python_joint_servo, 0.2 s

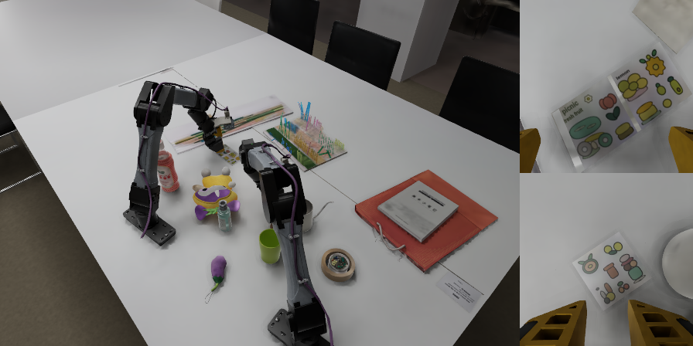R joints 55 135 113 -63 29 80, 339 31 67, 45 -22 -87, -44 -90 0, 27. L joints 19 120 86 -42 26 58, 440 390 51, 34 -34 -88, -67 -74 3, 93. Camera -357 -445 956, 57 45 -69, 62 -78 0
right.servo_j([0.954, 2.348, 1.971, -1.105, 0.514, 1.394])
right.gripper.move(0.027)
left.servo_j([0.336, 2.102, 1.505, -0.739, 0.450, 1.010])
left.gripper.move(0.093)

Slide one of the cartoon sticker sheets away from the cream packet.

right.gripper.move(0.025)
left.servo_j([0.334, 2.070, 1.500, -0.732, 0.447, 1.001])
